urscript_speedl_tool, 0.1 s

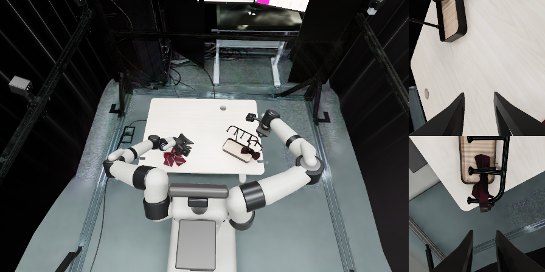R 300 1008 620, -7 100 4, 54 0 84, 22. L -85 1163 640, 73 66 20, -47 69 -55, 31. Camera 1287, 0 85 52, 100 0 0

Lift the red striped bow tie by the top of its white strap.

speedl(in_tool([0.000, 0.000, 0.000, 0.00, 0.00, 0.00]), a=5) # right
rq_move(191) # right
speedl(in_tool([-0.205, 0.161, 0.018, -1.11, -0.52, 0.71]), a=5) # left
rq_move(164) # left
